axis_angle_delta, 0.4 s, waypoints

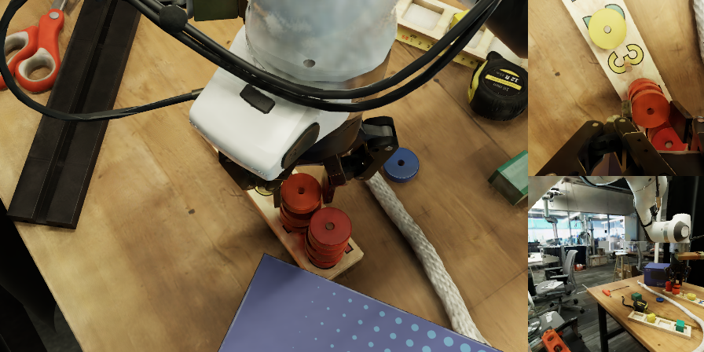R 718 -19 67, 0 -1 -100, -81 59 0, 36. Camera 911 149 571, -31 -35 -88, -75 66 0

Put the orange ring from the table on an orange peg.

position: 0.1 0.1 -0.1; rotation: 0.20 -0.19 0.96 0.5; gripper: 0.0
